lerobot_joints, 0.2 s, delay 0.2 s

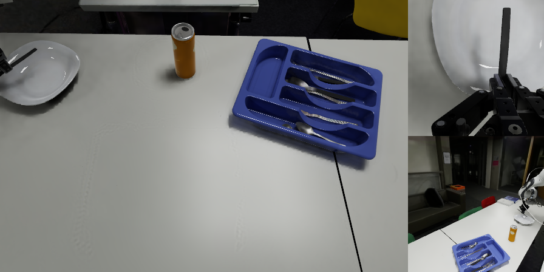R joints -16 32 -23 -111 22 140 -17, 486 -387 95, 2 1 -100, 59 81 2, 9. Camera 927 94 596, -45 1 -89, 0 100 1
{"j1.pos": -16.1, "j2.pos": 32.2, "j3.pos": -23.5, "j4.pos": -111.2, "j5.pos": 21.9, "j6.pos": 139.8, "j7.pos": -16.9, "grip.pos": 11}

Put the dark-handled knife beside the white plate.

{"j1.pos": -29.6, "j2.pos": 36.1, "j3.pos": -21.5, "j4.pos": -103.0, "j5.pos": 20.1, "j6.pos": 134.7, "j7.pos": -40.4, "grip.pos": 0}
